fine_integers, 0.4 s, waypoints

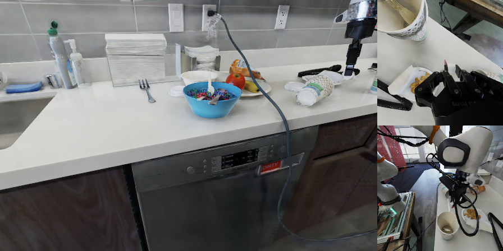R 453 -202 82, -16 6 -99, -27 96 11, 27. Camera 197 662 248, 73 -46 -50, -54 -84 0
45277,-20179,8156,4233,-29621,-1288,2747

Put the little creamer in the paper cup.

47076,-17060,7584,-2390,-27632,-4138,966
